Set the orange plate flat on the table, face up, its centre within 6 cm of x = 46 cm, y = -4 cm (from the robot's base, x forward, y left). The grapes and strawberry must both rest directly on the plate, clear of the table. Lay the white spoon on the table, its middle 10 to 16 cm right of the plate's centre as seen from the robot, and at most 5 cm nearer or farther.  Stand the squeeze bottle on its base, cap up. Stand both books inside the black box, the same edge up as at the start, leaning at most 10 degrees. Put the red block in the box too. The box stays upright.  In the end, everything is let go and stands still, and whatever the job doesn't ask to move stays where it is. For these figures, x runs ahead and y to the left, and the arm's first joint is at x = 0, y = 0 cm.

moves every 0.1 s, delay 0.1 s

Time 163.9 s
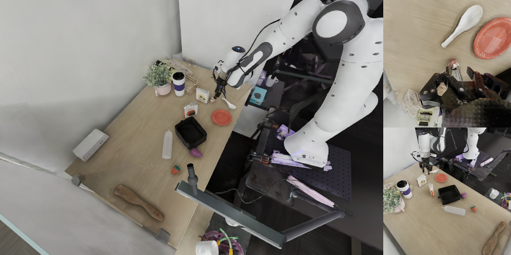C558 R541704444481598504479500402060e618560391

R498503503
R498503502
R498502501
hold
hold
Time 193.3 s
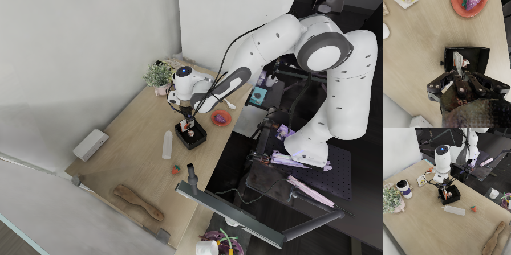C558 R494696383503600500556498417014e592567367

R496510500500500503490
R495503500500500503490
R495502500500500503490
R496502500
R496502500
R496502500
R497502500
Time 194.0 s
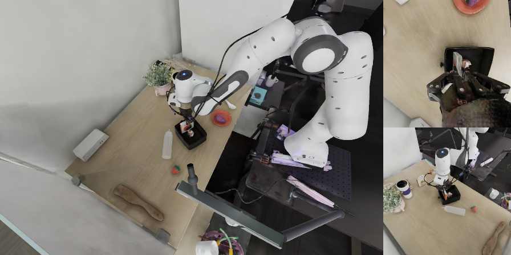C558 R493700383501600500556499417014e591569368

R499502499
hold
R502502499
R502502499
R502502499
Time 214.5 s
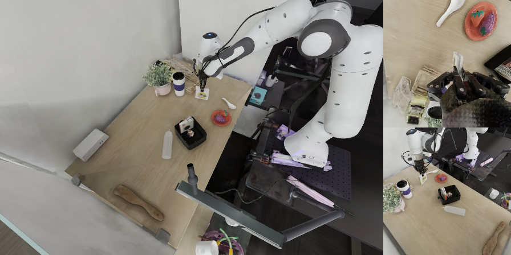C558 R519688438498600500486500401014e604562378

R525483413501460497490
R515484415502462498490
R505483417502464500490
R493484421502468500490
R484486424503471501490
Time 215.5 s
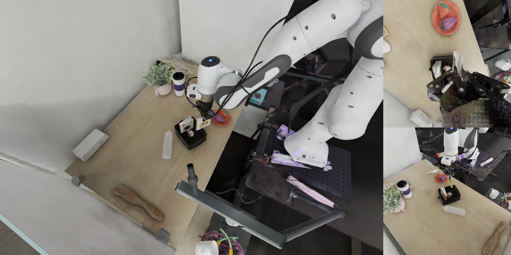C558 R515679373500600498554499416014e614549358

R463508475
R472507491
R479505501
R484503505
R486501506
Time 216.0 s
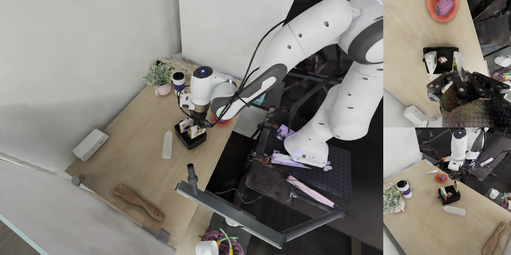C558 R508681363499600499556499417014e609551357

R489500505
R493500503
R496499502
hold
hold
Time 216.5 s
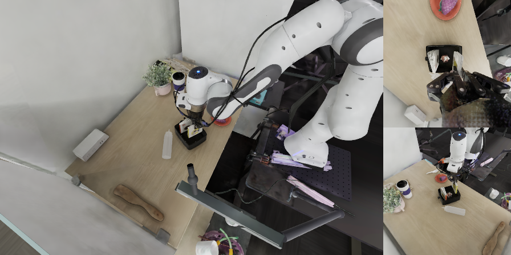C558 R505681364500600500556500417014e606553357

R502499500
R503500500
R502500500
R502500500
R502500500
R502500500
R502500500
R502500500
R501510500
R499520500
R498534500
R496545500
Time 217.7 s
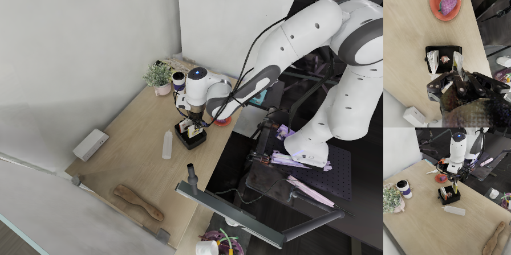C558 R506684364502600500556499417014e604554358

R494547500
R494544500
R495533499
R497523498
R496512498
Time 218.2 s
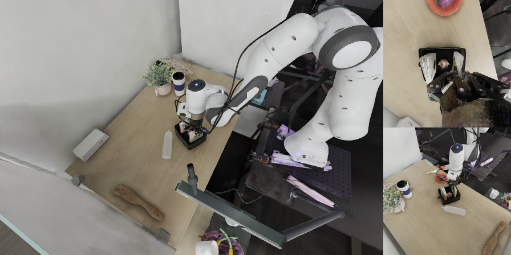C558 R506698365503600499556498417014e598559361

R495506499501500503490
R495502499501500503490
R495502499
R496502499
R496502499
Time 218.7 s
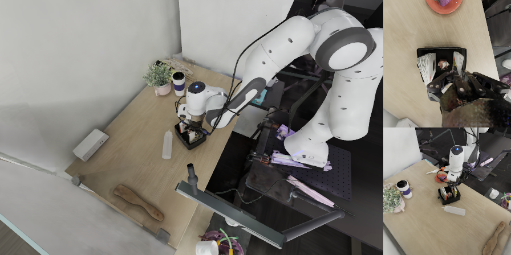C558 R506699365502600499556498417014e597560361

R497502499
R499502499
hold
hold
hold
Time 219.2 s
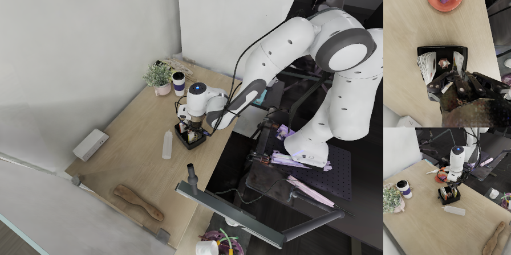C558 R505700364500600500556500417014e597560360

hold
R500500501500500500524
R500500501500500500524
R501500501500500500523
R501500500500500500514
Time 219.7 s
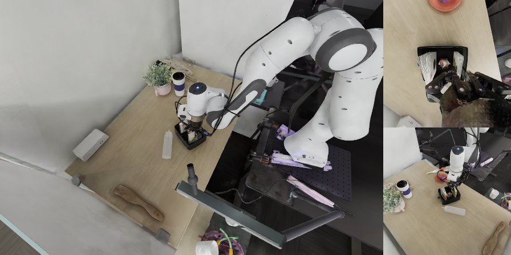C558 R505700365500600500556500417033e597560360

R500500499500500500505
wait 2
R500486499
R500473499
R489456498497493501500
R481443496494486502500
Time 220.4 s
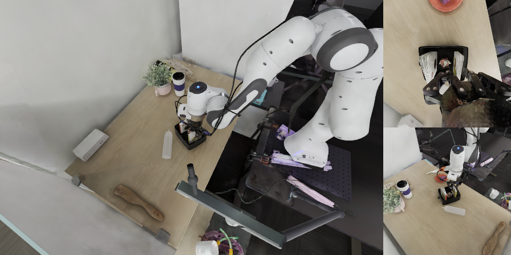C558 R504698365499600501556501417038e598560360

R467456492490475503513
R456474492486467504513
R448498490484462504518
R442516489482460504508
R436528488481459505515
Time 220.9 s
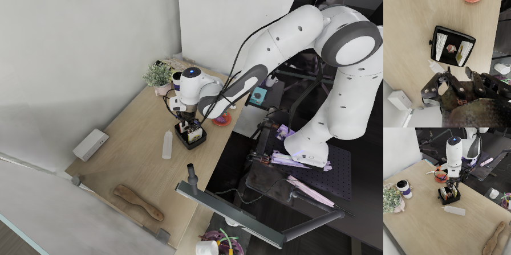C558 R492685363494599491580500440055e598560363

R433532487480459505508
R435531488480462505513
R437527489481464506506
R447520492483472505507
R457514494486478504500
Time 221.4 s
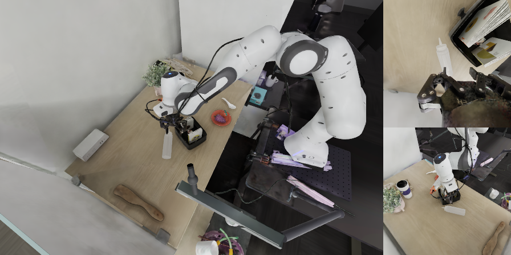C558 R474696359498596473599498484073e584580374

R471507497490486503500
R480501499493491502500
R488497499495495501500
R492494498496496500500
R494493498497496500500
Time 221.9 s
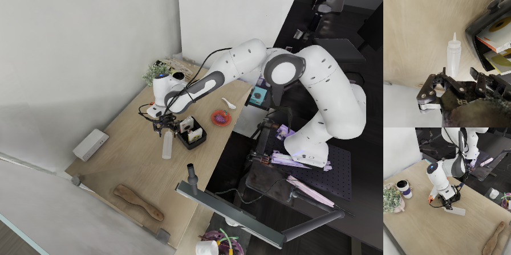C558 R466700358499594465600500496076e578594376

R495494498497496500500
R496496500498497501500
R497498501
hold
hold
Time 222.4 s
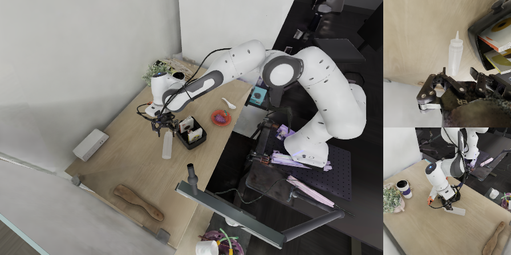C558 R465699358500593463600500500076e578596376

hold
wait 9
R499510495
R497521491
R497530487
R496537485
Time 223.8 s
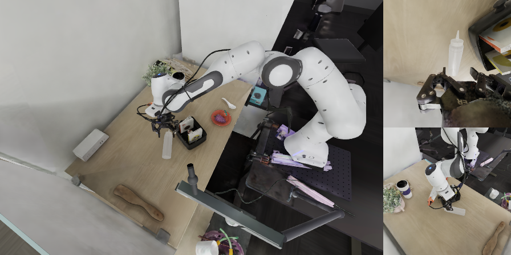C558 R466702356501593462600499500076e577598376

R493539486
R492539488
R493535491
R494531494503500502500
R493522498503500502500
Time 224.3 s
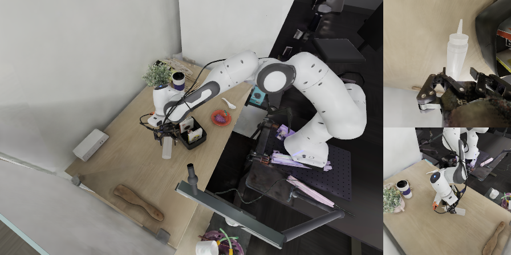C558 R467713351502592460600498500076e575603375

R492514502503500502500
R491508505503500502500
R490505506503500503500
R491505505504500502500
R491506505503500502500
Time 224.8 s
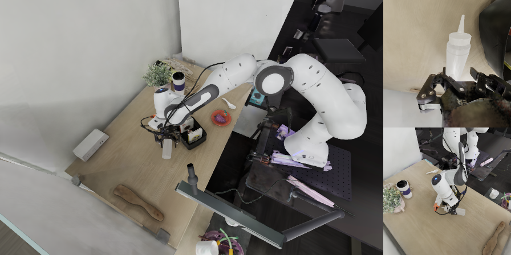C558 R467716350502592460600498500076e574605374

R492506503503500502500
R494505502
R497503501
hold
hold
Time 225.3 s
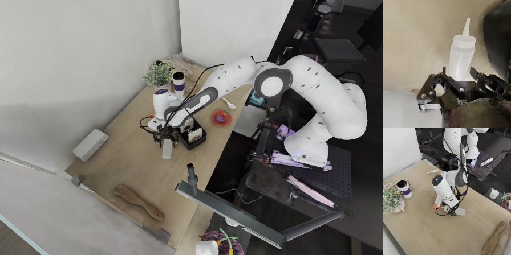C558 R465718350500593463600500501076e574606373

hold
hold
hold
hold
R501499500500500499460
R501499500500500499460
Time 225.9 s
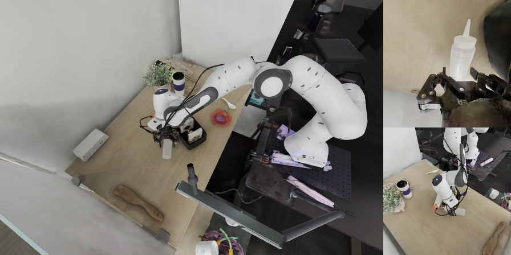C558 R465717351500593463600500501073e574606373

R501499500500500499460
R501499499500500499460
R502499499500500499460
R502499499500500499460
R502488499502500500460
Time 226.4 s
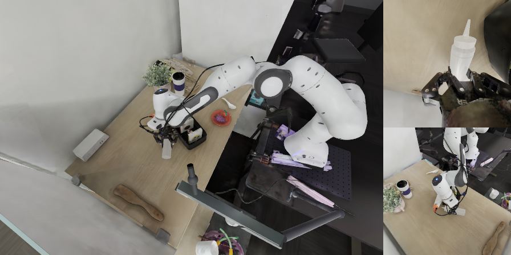C558 R464717351500593463600501500048e574605373

R502476500504500500460
R501471502516497503490
R501469504528495505490
R502473504537493507490
R504476502542493508490
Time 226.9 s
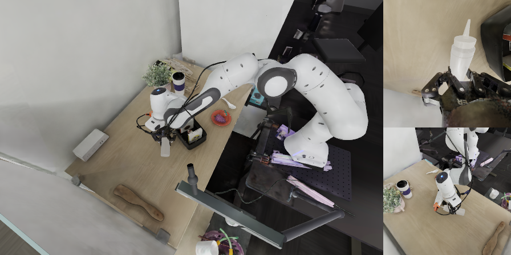C558 R462712353498598478600503505048e574601368

R505480504543493509490
R506483507542493509490
R507485510541493510490
R506487512540493510490
R506488512538493510490
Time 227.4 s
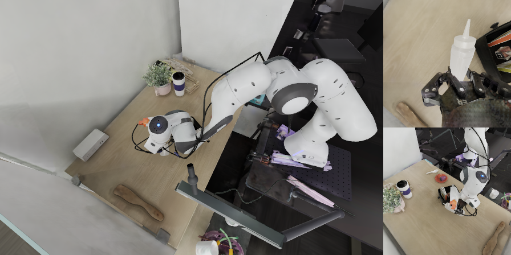C558 R460705354485591538597507521048e574591345

R505489511537493509490
R505490510536493508490
R505492511535494508490
R504496510533495507490
R504499510532495507490
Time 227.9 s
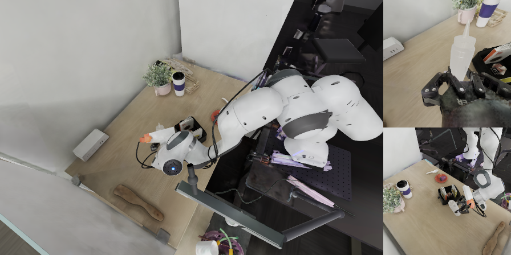C558 R459699355470561574594505535048e576593326

R502506510526496506490
R499512510521497505490
R499517509512499503490
R499519509507500502490
R500515509503501501490
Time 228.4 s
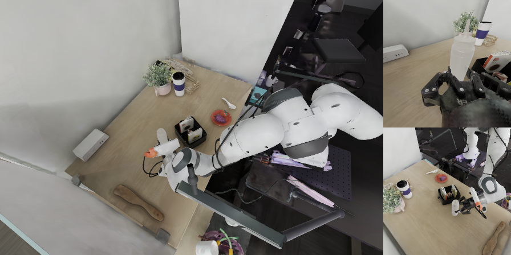C558 R459702356463539584591500541048e576600316

R500510508
R501507507
R502506506
R503507506
R504507506
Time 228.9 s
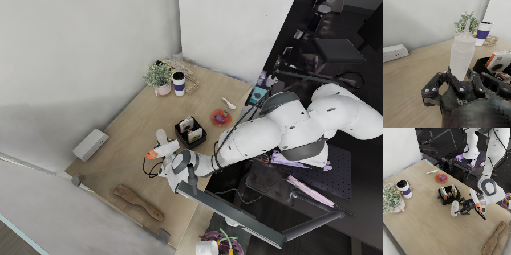C558 R458702356462537585591500541048e575603316

R504507506
R503506505
R501503503
hold
hold
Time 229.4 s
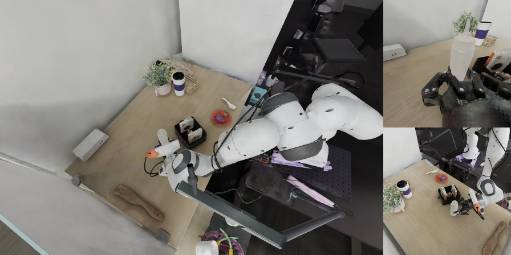C558 R459704358463537586592500540048e575604316

hold
hold
hold
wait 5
R501500500499500500528
R501500500500500500528
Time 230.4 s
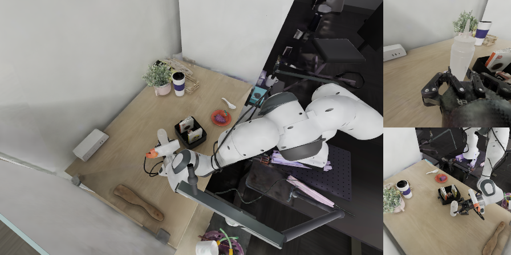C558 R459704358463537585592500540048e575604317

R501500500500500500528
R501500500500500500520
R501500500500500500510
hold
hold
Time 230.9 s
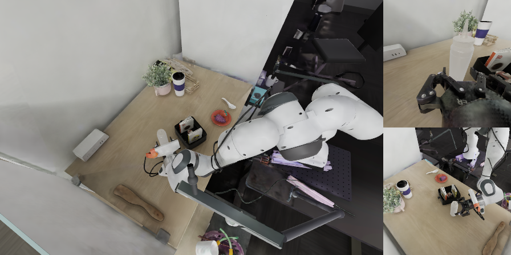C558 R459704358463537585592500539076e575604316

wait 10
R504497493
R507493485
R513487473
R518480463
R521468461
R522458463
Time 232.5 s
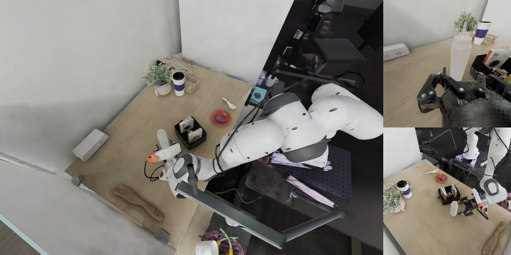C558 R461701349462537585591501541075e577601314

R519460474
R517465484
R514479495499502498500
R512490501499502497500
R511497503499502497500
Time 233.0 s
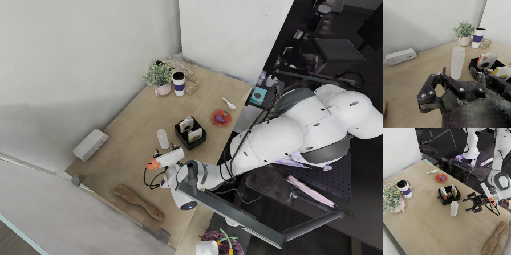C558 R464690341461536585591502541075e581593311

R509500502499502497500
R507500501499502497500
R506499500499501497500
R505498500
R504497500
